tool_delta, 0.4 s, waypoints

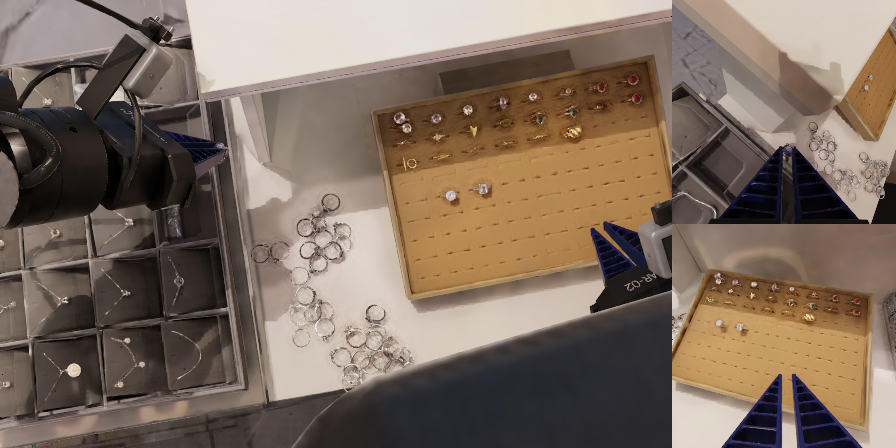R 254 772 175, -33 58 74, 90 -4 43, 12. L -115 750 251, 61 71 36, 72 -30 -63, 11. Camera 875, 0 97 23, 100 0 0

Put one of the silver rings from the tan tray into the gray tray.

R500500500500500500499 L494454507501499480489
